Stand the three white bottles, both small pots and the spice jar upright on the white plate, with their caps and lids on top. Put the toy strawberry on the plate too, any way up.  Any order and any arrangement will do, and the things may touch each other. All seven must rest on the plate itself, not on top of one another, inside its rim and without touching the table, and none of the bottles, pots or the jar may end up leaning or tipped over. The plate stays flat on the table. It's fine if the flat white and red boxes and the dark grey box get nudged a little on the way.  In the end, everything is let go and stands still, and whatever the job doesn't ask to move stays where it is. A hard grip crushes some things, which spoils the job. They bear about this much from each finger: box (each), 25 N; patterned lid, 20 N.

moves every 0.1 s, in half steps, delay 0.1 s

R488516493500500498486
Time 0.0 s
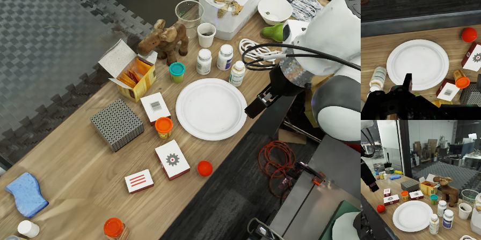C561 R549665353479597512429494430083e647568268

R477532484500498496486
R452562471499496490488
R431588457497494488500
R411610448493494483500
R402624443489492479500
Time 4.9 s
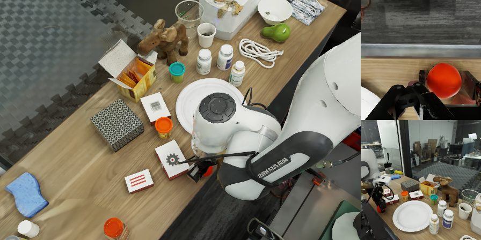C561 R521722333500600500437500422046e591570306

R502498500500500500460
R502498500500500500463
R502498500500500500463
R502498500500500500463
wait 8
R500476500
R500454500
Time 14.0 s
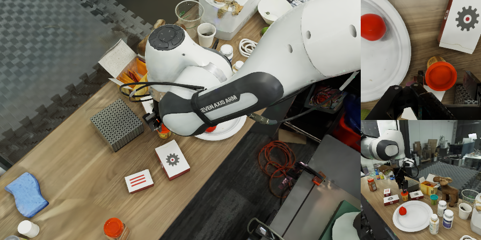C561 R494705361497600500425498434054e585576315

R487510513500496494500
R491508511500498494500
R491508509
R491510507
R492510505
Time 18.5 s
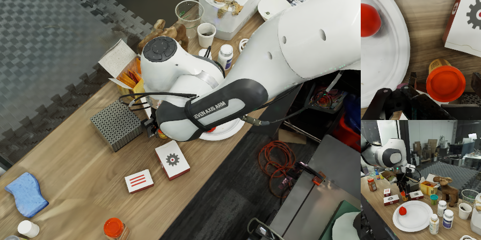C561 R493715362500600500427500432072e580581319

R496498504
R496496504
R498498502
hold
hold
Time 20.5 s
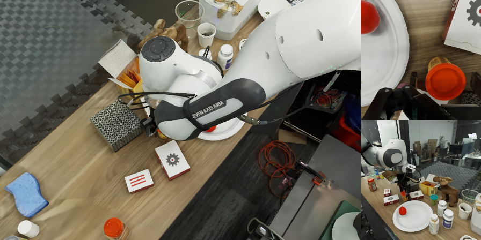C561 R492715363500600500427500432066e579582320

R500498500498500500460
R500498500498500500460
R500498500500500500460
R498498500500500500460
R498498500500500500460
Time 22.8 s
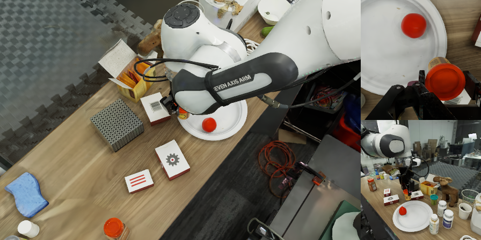C561 R508703373503600500426502432051e590574316

R539556515500496506490
R518554503499496508490
R504546498500496506490
R500542500502498506490
R498530502502498506490
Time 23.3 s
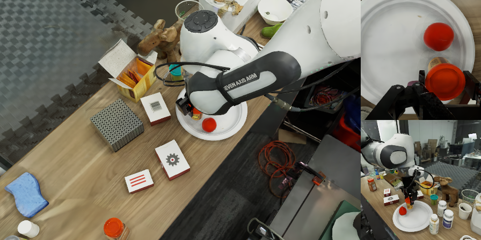C561 R516711376503600499427502432051e590575319

R498520504502498506490
R500512504502498506490
R500508506502498506490
R500508506502498506490
R500508504502498506490
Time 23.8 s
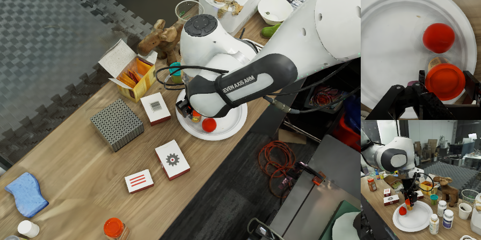C561 R516713376502600499427501432051e589576320

R502508502
R502506500
hold
hold
hold
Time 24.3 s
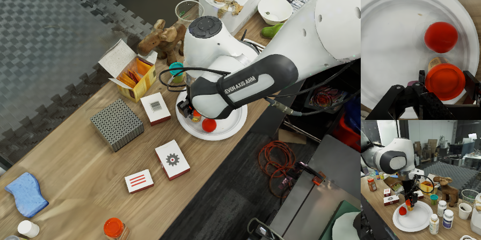C561 R516714376500600500427500431051e590576320

hold
hold
R498498500500500500514
R498498500500500500511
R498498500500500500511
R498498500500500500506
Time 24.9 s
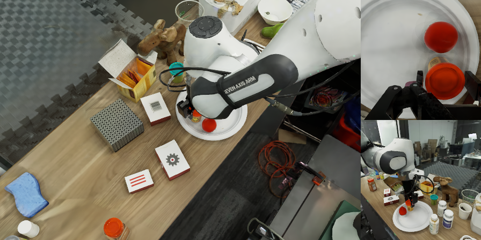C561 R516714376500600500427500431059e590576320

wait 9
R500478498
R502458500
R509432521500494498500
R519414541498486498500
R534420583498476498500
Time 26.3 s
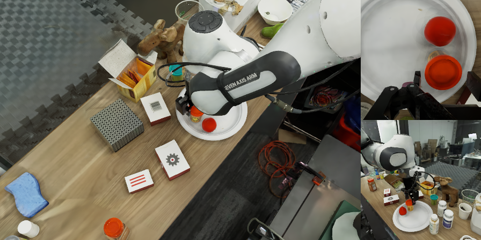C561 R515709378499600501428500430062e591575320

R548438616498468498500
R549466642498462498500
R542490653496458496500
R521508656496460496500
R506518655496462496500
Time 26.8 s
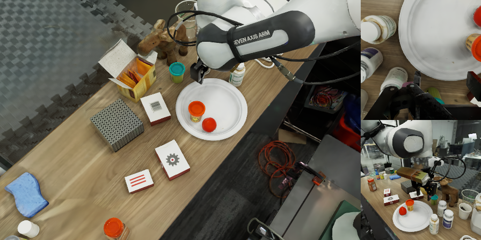C561 R523697400498600502445501417062e596575323

R495524632496472496500
R493524610496480496500
R493520572496488496500
R495516542496492496500
R499512522498496496500
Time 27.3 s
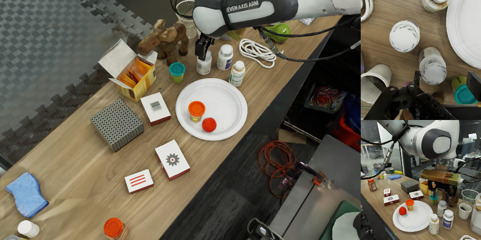C561 R523699420498600501458500409062e593583334

R501508510498498496500
R504508506
R504508504498498494500
R504508504
R502506506
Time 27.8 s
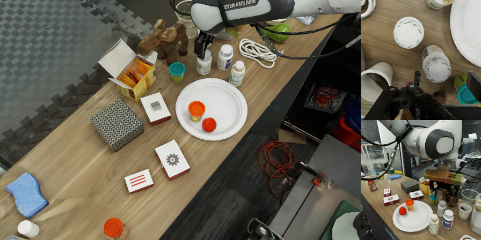C561 R522699421498600500459499409062e592585336

R502504506
R504502504
R504500502
hold
hold
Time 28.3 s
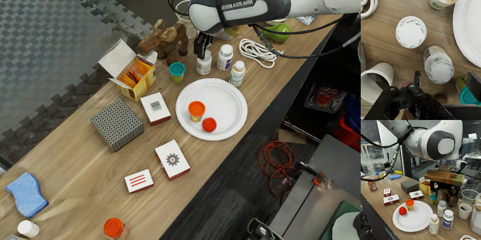C561 R523700422500600500459500409062e591586337

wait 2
R500510500
R498520504
R498534504
R498546504
R496544504
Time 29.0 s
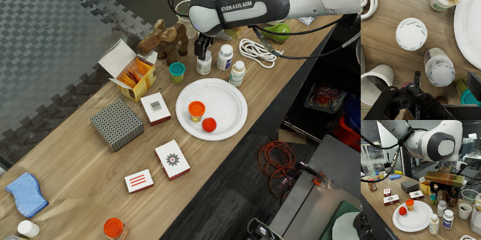C561 R523702422501600499460500409062e591587337

R496538504
R494524506
R494514506504502504500
R494506506504502504500
R494504506504502504500
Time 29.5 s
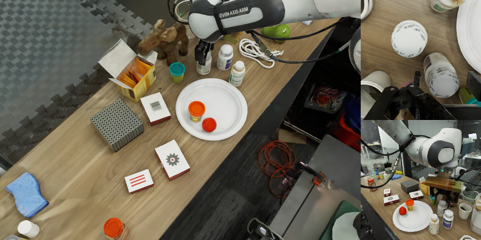C561 R524707422502600498460499408062e589589339

R494504506504502504500
R494504506504502504500
R496504502
R498506500
R500504496
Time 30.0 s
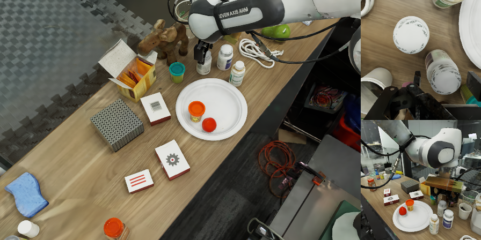C561 R523707423500600500460500408062e589589339

R500502496
hold
hold
hold
hold
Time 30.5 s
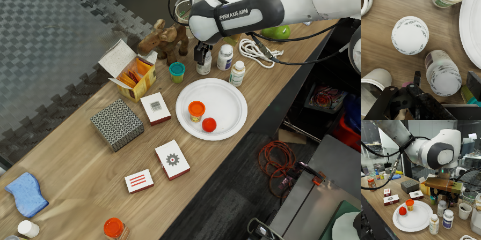C561 R523708422500600500459500409062e589589339

hold
hold
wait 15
R500500500500500500460
R500500500500500500460
R500500500500500500460
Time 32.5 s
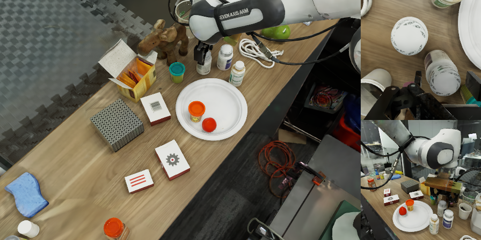C561 R523708422500600500459500409055e590589339

R500500500500500500460
R500500500500500500460
R500500500500500500461
R500476500500500500461
R500452500500500500461
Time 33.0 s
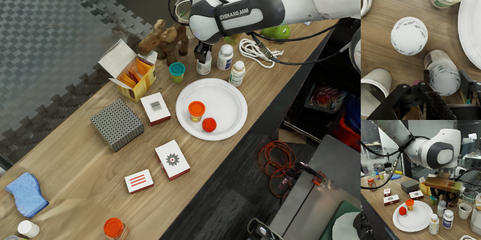C561 R523708422500600500459500409039e590588338

R500426476
R499408450
R497414400
R496426357
R491470339
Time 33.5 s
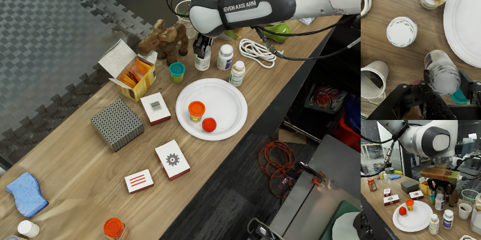C561 R521696416499600501459500409039e592582333

R487506339
R488540379
R491564421
R497566462
R499560486
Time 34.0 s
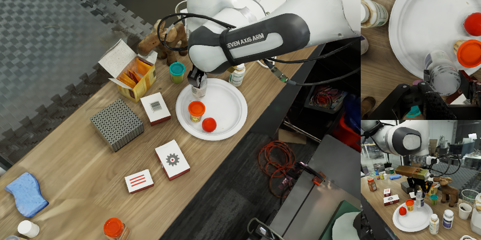C561 R518699391500600499459499409039e594574322

R496548500
R491540507
R489526511
R489518513
R489510513
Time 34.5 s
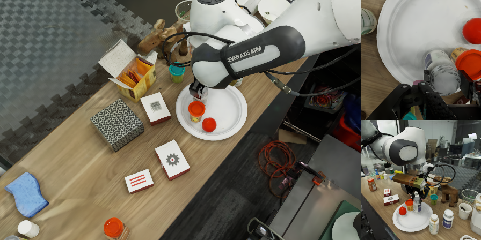C561 R519706388500600498459498409039e593575323

R489508513
R489508513
R489508513
R491508513
R493506514
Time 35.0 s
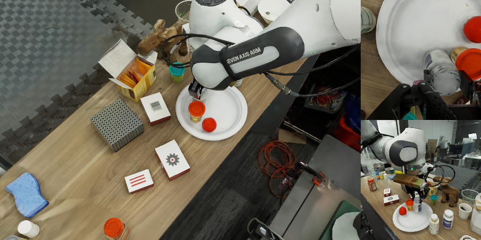C561 R518706388499600499459499409039e593576323

R495502512
R495500510
R498498506
hold
hold
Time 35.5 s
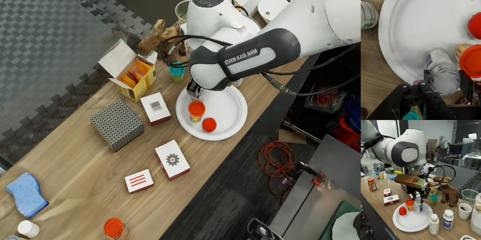C561 R517707390500600500459500409039e592577324

hold
R502500498
R502500498
R502500498
R502500498
R502500498
R502500498
R502500498
R502500498
R502500498
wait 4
R500498500500500500533
R500498500500500500533
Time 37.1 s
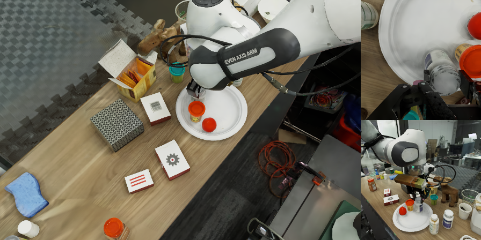C561 R517707390500600500459500409039e592577324

R500498500500500500533
R500498500500500500527
R500498498500500500519
R502498498500500500511
hold
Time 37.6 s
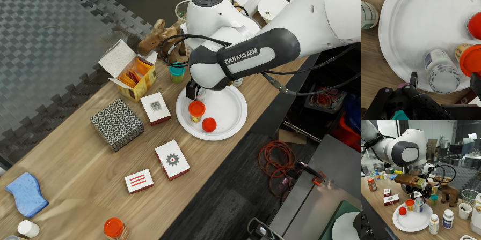C561 R517707390500600500459500409071e592577324

hold
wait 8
R498478502500504502500
R494456506502508504500
R464454526505520510500
R437458542507532515500
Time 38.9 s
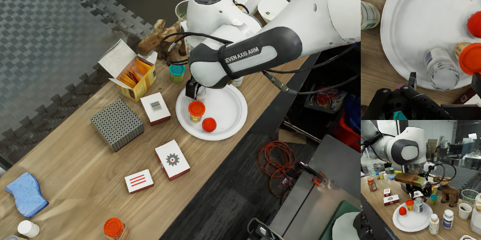C561 R517704391499600501457501410073e592576323

R426484553507536519500
R422510561507538519500
R426538579511540521500
R433556598513542521500
R441562600511536519500
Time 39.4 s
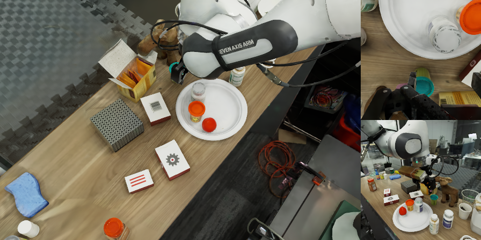C561 R508699399492599509438502421073e590577324

R447560599509530515500
R457546571505518510500
R465532548503510508500
R472520528504506506500
R477514518502504506500
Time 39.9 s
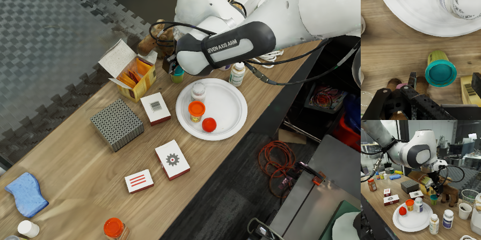C561 R503705411488598514428501430073e585584330

R481512515502502506500
R483514513
R485516511
R489514507
R494508506
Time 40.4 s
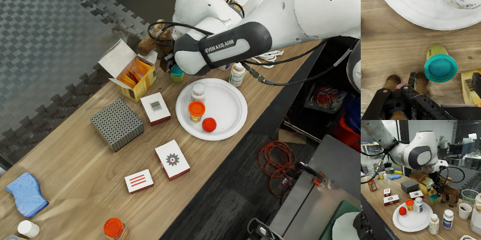C561 R501706413486598515427500432073e584586331

R498502502
hold
R502494498
R502496498
R502496498
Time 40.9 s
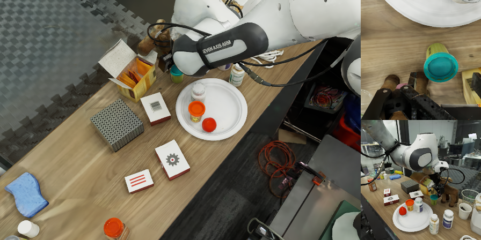C561 R500707413485598515427499432073e583587332

R504498496
R504498498
R504498498
R504498496
R504498496
R502498496
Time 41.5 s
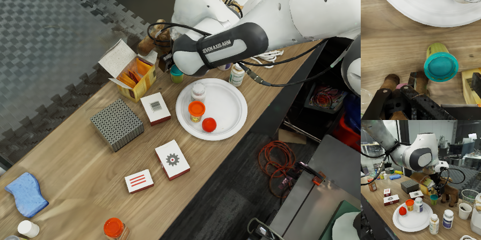C561 R500707413485598515427500431073e583587332

R502498496
R502498496
R502498496
R502498496
R502498496
R504498496
R504500496
R502500496
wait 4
R500510502
R498520504
R498534504
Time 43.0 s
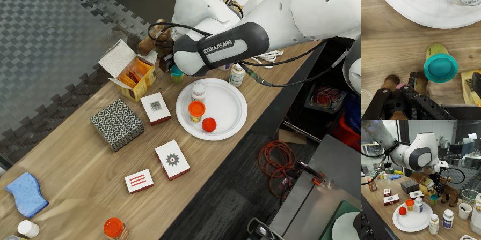C561 R501707413485598515427500431073e583587332

R496546506
R496546506
R495544508
R493532510
R493522512
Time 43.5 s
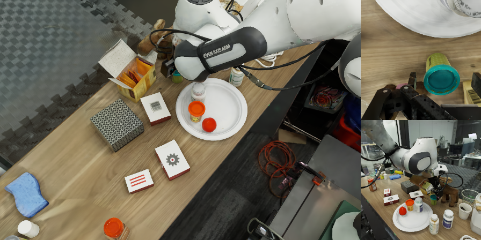C561 R502712411487598513427499431073e582588333

R491514513
R491512513
R491512513
R491512513
R491512511
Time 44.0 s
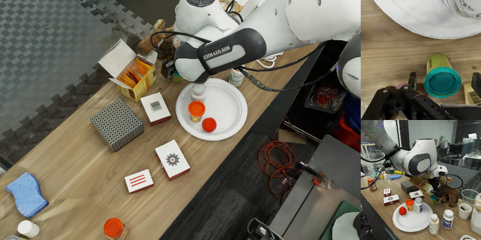C561 R502713412486598514427499431073e582588333

R493510510
R493506508
R494500506
R496498506
R496496504
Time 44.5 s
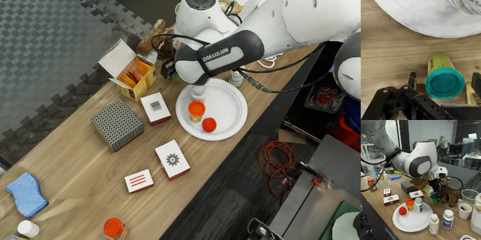C561 R501715413485598515427499431073e581589334

hold
hold
hold
R504502498
R504502498
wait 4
R502498498500500498460
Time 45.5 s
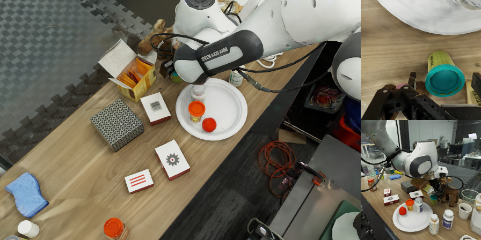C561 R501715413485598515427499431073e581590334

R502498498500500498460
R502498498500500498460
R502498500500502498460
R502496500500502500460
R502498500500502500460
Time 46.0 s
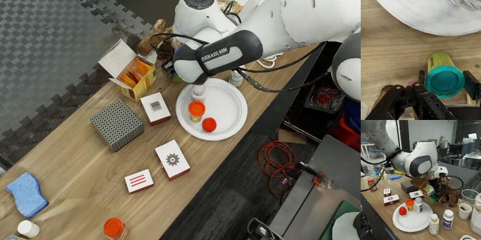C561 R501715413486598515427500431051e581590334

R506474496500496500460
R513450493500492500460
R549422489500464500490
R583400484500438500490
R616402472498414502490
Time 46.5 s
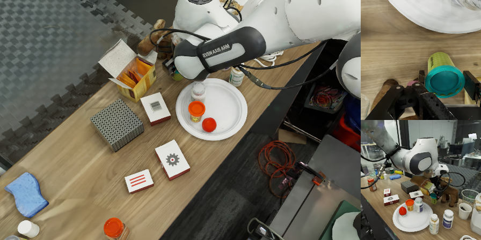C561 R502710413486598514434501425051e584587333

R635408459498400504490
R631430431498392504490
R621446406498390504490
R593492396498400504490
R569530398500410504490
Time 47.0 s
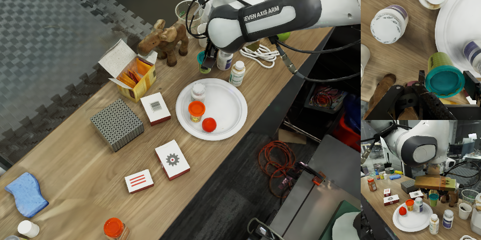C561 R524698409481598502489500401051e601576329

R537560420500432504490
R516576441500452506490
R498568466501472508490
R489560481503486508490
R487546491503494508490
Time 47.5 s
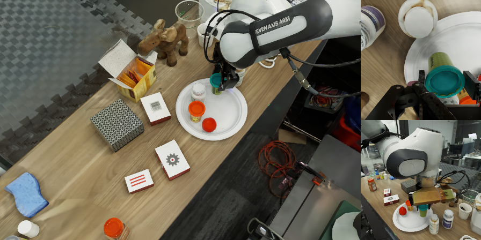C561 R531708396483598493525497403051e604575328

R486534497503496508490
R486518499505496508490
R488508501506498506490
R488500501506498506490
R490498501506498506490
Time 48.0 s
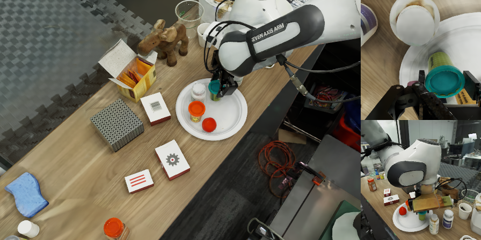C561 R531714395483598492526497404051e603577332

R490498501506498506490
R490498501506498506490
R492498499504498504490
hold
hold
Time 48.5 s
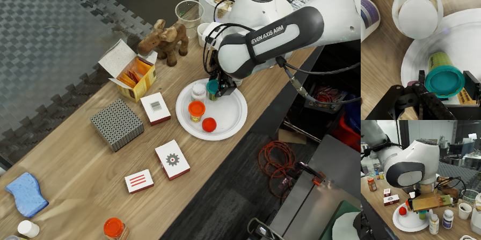C561 R529714395481598494527499404051e603577331

hold
hold
hold
hold
hold
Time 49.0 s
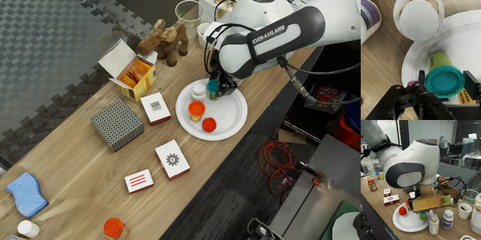C561 R530714396480598494527500404051e603577332

hold
hold
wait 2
R502498500500500500514
R502498500500500500511
R502498500500500500511
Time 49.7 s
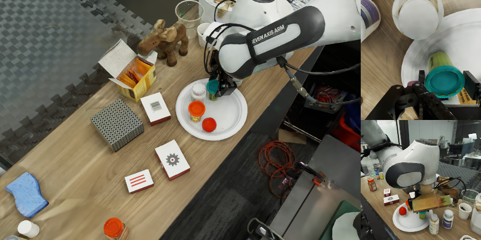C561 R529714396480598494527500404053e603577332

R502498500500500500505
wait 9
R500478500
R500456500
R506416502500522494500
R512384505501542488500
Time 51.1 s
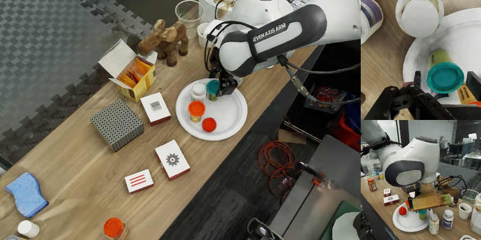C561 R530711396480598495526500404061e604576329

R531384518499568480500
R550398533500586474500
R575446551498596470500
R590488564496600470500
R586518564494584474500
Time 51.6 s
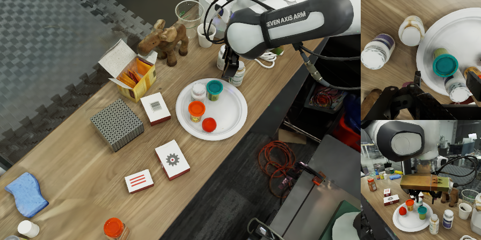C561 R537693401489599501484499401061e607569319

R574532561493566480500
R541528545495542486500
R514522531497524490500
R499516520499512490500
R493512516499508492500
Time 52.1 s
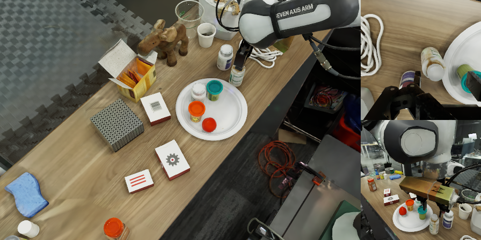C561 R549695407496600500454498411061e607570321

R493510514501506492500
R495510516501506492500
R495510514500504494500
R497510510
R499506508
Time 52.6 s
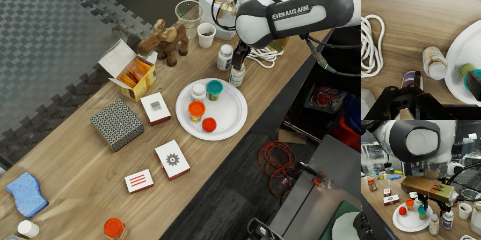C561 R548696409499600500452500412061e606571322

R502502504
hold
R500496498
R500496496
R500496496
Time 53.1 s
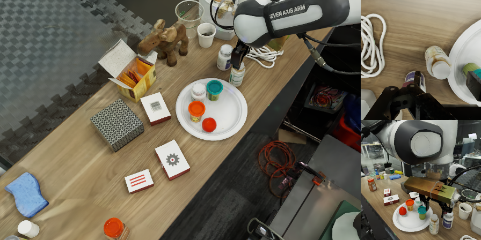C561 R548697410500600500451500413061e605572324

R500496496
R502496496
R502496496
R502496496
R502496496
R502496496
R502498496
R502500496
R502500496
R502502496
R502502496
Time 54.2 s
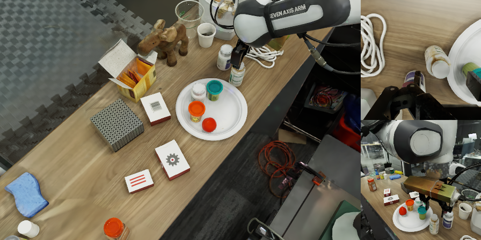C561 R548696410500600500451500413061e606572323

hold
hold
hold
hold
hold
R498512504500500500487
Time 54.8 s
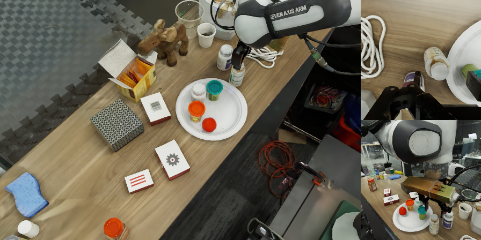C561 R549696409500600500451500413061e606571323

R497522508500500500487
R497536508500500500489
R495548510
R495550510
R497548510
